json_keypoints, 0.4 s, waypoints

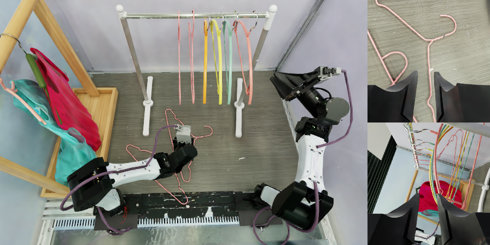R 336 -291 437, 79 57 22, 31 -7 -95, 31. L 234 -10 84, 77 -32 -55, -25 -95 19, 28. Camera -86 28 947, 46 -2 -89, -3 -100 1
{"right": {"points": [240.3, -359.3, 410.6, 327.8, -289.6, 461.0, 343.5, -293.0, 412.4]}, "left": {"points": [142.0, 27.5, 150.2, 228.3, -33.0, 88.2, 240.4, 12.2, 79.1]}}

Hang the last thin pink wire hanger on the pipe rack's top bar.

{"right": {"points": [240.3, -359.3, 410.7, 327.7, -289.5, 461.1, 343.5, -292.9, 412.2]}, "left": {"points": [128.7, -15.4, 133.0, 218.5, -56.0, 60.6, 226.7, -9.5, 60.1]}}
